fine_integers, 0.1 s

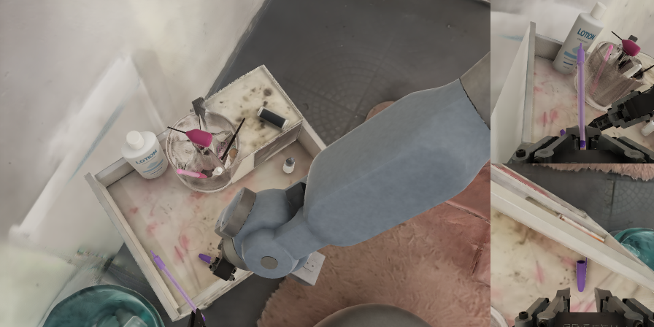R 446 62 71, 17 23 -96, -46 88 14, 26. L 387 141 143, 73 -43 -54, -17 -87 46, 7. Camera 366 63 876, 22 -17 -96, -61 -79 0
44608,6174,7132,-6678,28329,2833,2634,38713,14095,14300,23829,621,11063,735

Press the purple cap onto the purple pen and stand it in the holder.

44590,6154,7123,-6664,28343,2832,2570,38708,14078,14313,23826,612,11049,0
